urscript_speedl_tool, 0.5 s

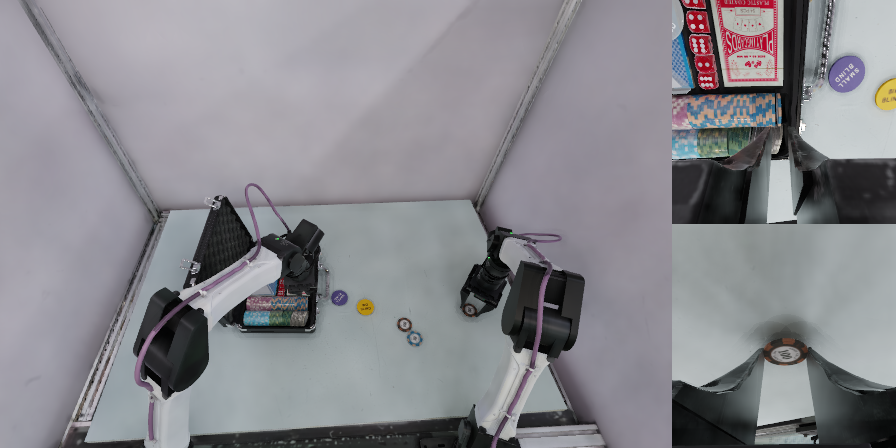R 382 846 434, -1 100 0, 81 1 -58, 39. L -79 772 446, 7 92 38, 100 -9 3, 14. Camera 869, 0 75 66, 100 0 0

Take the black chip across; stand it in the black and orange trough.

speedl(in_tool([-0.155, -0.198, -0.066, 0.25, -0.50, 0.51]), a=5) # right
rq_move(172) # right
speedl(in_tool([0.008, 0.124, -0.114, -0.59, 0.58, -0.65]), a=5) # left
rq_move(171) # left
